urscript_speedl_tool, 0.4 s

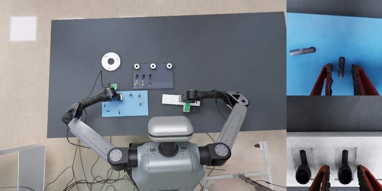R 298 1453 168, 0 100 0, -100 0 7, 28. L -194 1466 171, 0 100 0, 100 0 8, 20. Camera 1482, 0 99 13, 100 0 0

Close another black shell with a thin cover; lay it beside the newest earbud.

speedl(in_tool([-0.001, -0.001, 0.001, 0.00, 0.00, 0.01]), a=5) # right
rq_move(173) # right
speedl(in_tool([-0.001, 0.000, -0.004, -0.01, 0.00, 0.00]), a=5) # left
rq_move(192) # left
